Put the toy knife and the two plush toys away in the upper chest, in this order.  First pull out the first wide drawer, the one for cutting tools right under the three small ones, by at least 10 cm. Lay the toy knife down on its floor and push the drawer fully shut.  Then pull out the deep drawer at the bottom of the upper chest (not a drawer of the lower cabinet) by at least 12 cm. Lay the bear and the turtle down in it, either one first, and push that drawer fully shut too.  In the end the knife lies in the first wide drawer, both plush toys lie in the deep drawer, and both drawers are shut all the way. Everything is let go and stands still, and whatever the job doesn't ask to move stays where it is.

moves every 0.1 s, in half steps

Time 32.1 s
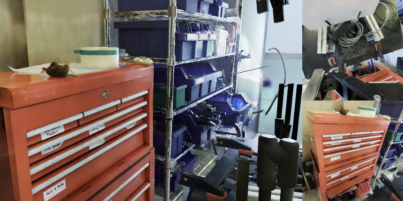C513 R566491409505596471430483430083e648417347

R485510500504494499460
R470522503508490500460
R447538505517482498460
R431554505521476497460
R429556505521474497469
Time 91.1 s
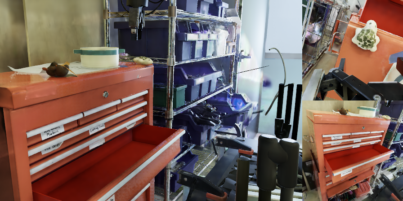C513 R486504504496600505488504401083e566428409

R505500497
R505500497
R505500497
R505500497
R503498497
R503498497
R502496499
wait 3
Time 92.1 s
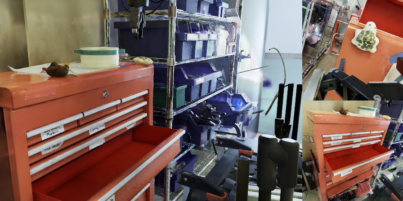C513 R486504503496600504488504401083e566427408

hold
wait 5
R501508502500506500500
R506514501498512500500
R512528503496526499500
R517538504495536497500
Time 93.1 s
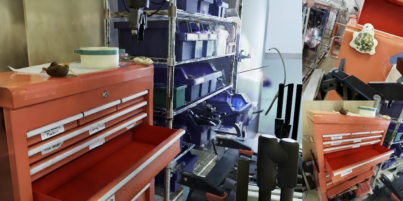C513 R487506502497600503481503402083e566427408

R519548507495544497500
R518552509493548496500
R514556512495538497500
R505556514496526499500
R501552513498518501500
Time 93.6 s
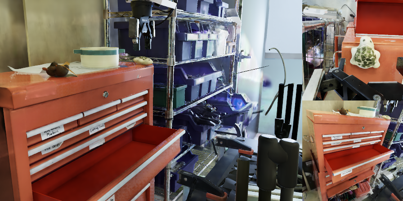C513 R492514502502600500459501409083e565428409

R495540513500512502500
R493532513499506504500
R491528512
R491528512
R491528512
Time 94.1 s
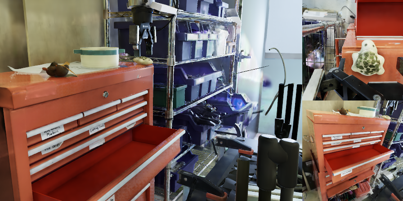C513 R493519502502600500456501410083e565429409

R489530512
R489530512
R487524511
R487520511
R485514511499502506500
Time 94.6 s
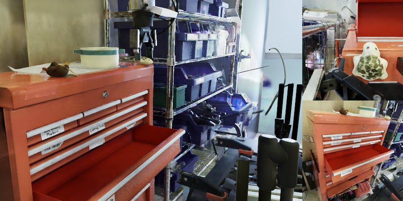C513 R493522502503600500456502410083e564430410

R485512511499502506500
R485510509499502506500
R485510511499502506500
R489510510
R493506511
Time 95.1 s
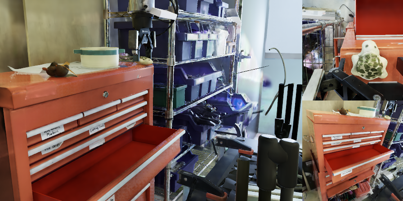C513 R492523502501600500455500411083e564430410

R496502509
R496498507
R497496505
R500496502
hold
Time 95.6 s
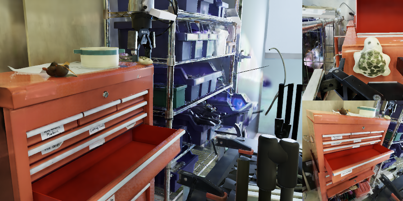C513 R491523503500600500455500411083e563431411

hold
hold
hold
hold
hold
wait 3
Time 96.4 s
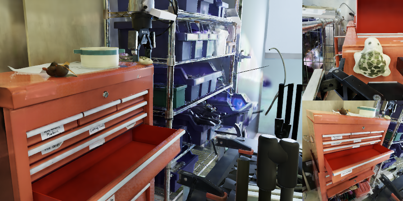C513 R491523503500600500455500411083e563431411

hold
hold
hold
hold
R500500500500500500460
R500500500500500500460
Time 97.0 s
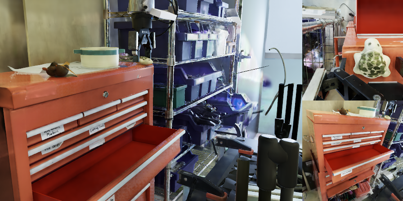C513 R491523503500600500455500411075e563431411

R500500500500500500460
R498500500500500500460
R498500500500500500460
R498500500500500500460
R500500500500500500460
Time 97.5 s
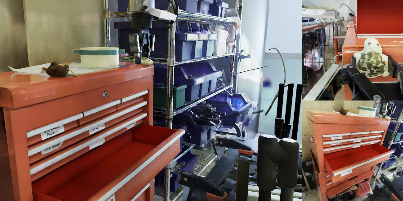C513 R491523503500600500455500411050e563431411

R500500500500500500460
R500500500500500500460
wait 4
R500480500
R500460498
R531442485503500503490
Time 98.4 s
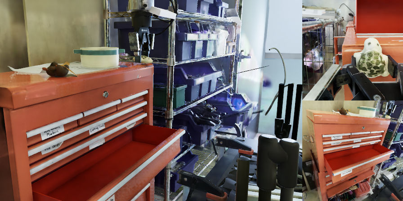C513 R491521503500600500455500410050e564430410

R561430470505500505490
R586448452509500506490
R601472437511500507490
R603496425513498507490
R582510430511498507490
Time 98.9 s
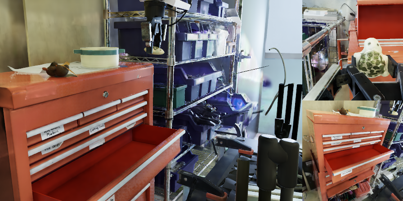C513 R502514499496600503454500411050e574420404

R556532425511496507490
R534550422512496509490
R521566419516496510490
R515554432515498508490
R504554435513498505490
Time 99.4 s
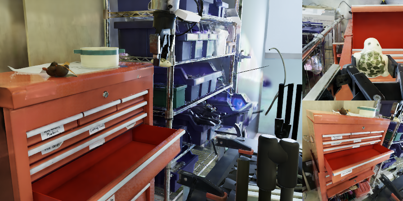C513 R507524488492599507455502411050e580414397

R491554436513500507490
R481560435515500508490
R483550444513502507490
R483554444513502507490
R480556448512502509490
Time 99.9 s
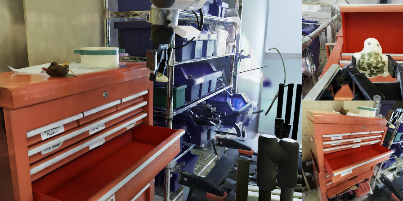C513 R503535479488599511455505411050e579414395

R477566445514500510490
R479556451511500507490
R477562451511502507490
R472566454512502509490
R469574451512502509490
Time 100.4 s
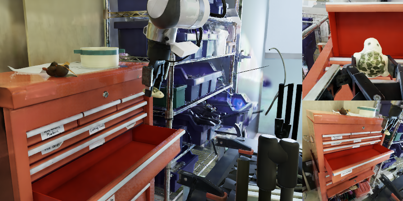C513 R499546471485598516455507411050e575415395

R476564457510502509490
R476570465508502508490
R475576475506502508490
R474586481506502508490
R477572486505502505490e450540516
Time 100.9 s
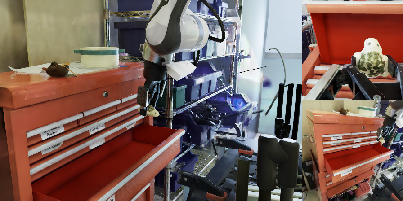C513 R496560466483597519455509411050e567421397

R477578494503502505490e447548522
R472580503503502505490
R467588508505500505490
R469574509505498505490
R473580510503498505490
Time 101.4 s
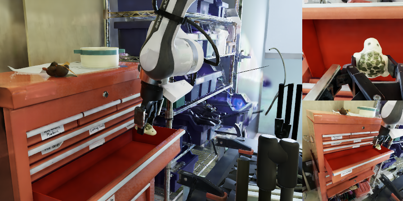C513 R494575465483597520454510412050e558430401

R474584512503498505490
R477572511503498505490
R477570509503498505490
R476564506502498507490
R476556504502498507490
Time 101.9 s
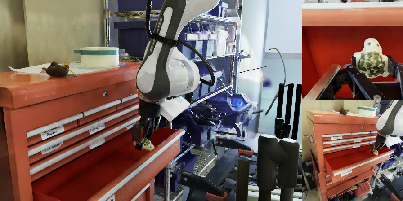C513 R492588467483597519454510412050e552439406

R478550505502498507490
R483536504502498507490
R483528502502498507490
R484522500502498507490
R484518500503498505490
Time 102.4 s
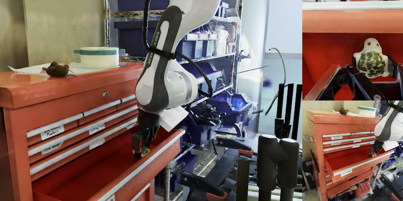C513 R491595467483597519454510412050e550445409

R484518498503498505490
R484518498503498505490
R486518499503498505490
R486514497502498507490
R486508497502498507490
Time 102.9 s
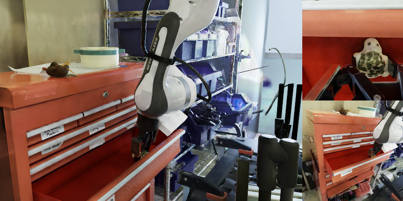C513 R491599468483597520454510412050e549448410

R486504497502498507490
R488500497503498505490
R489500495
R489500495
R491500494
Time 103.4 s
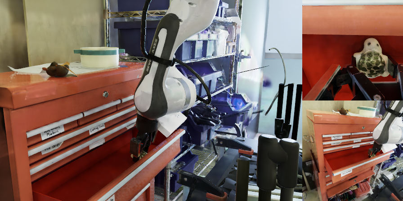C513 R490599468482596521455510412050e548449410

R495502495
hold
hold
hold
hold
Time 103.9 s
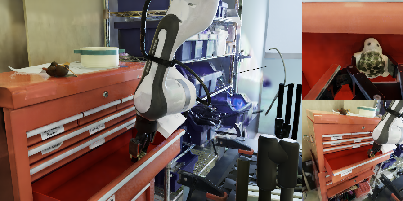C513 R489599467481596521455510411050e548449411

hold
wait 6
R502500499500500500534
R502498500500500500534
R502498500500500500534
R500496502500500500525
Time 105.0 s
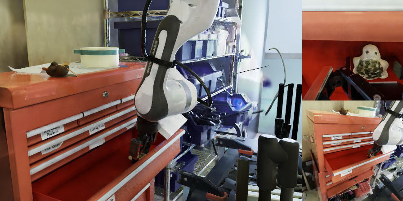C513 R490600467481596521455510411071e548449411

R497494503500500502516
R495494505500500502508
R497494503
R497494503
R496494501
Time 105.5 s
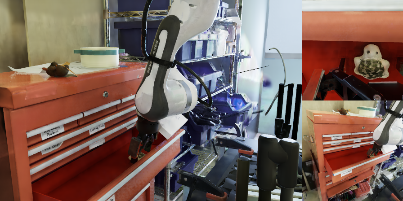C513 R490600467481596521454510411083e549449411

R496494501
R496494501
R498496500
hold
R502478499
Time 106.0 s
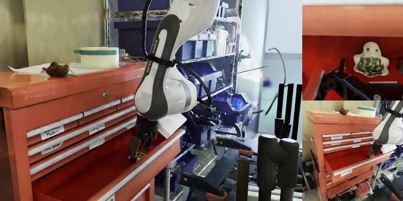C513 R489599467480596521455510411083e549448411

R507460496
R514420493
R524386487
R532358471
R536340455498500493500
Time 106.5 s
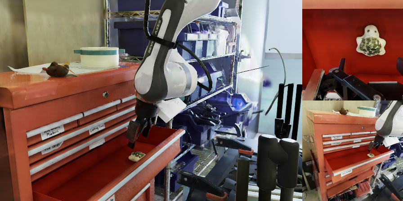C513 R488584468478595522455510411083e554438407

R532336432498500493500
R528338412498502493500
R516346403493504494500
R507350401492504492500
R495354406490504491500
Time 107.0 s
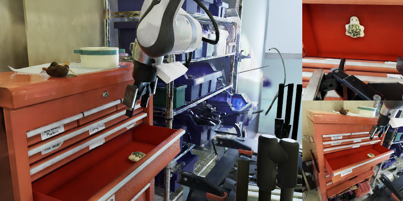C513 R487555456480596520457509410083e567419390

R485356414488506491500
R477360418488506491500
R472360423490506489500
R466360430490506489500
R461360432492506490500
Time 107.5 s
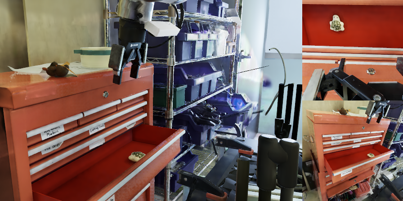C513 R480529440484598512457504410083e581410382

R450366436492506490500
R440372437493506488500
R426404448493506488500
R417432461495506488500
R409458469495506488500
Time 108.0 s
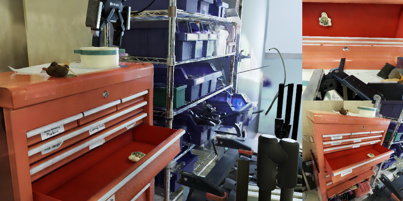C513 R470507428487599506458500409083e584409380

R422484480496508491500
R417498485498508491500
R418506490498508491500
R420508488498506491500
R426506490498506493500
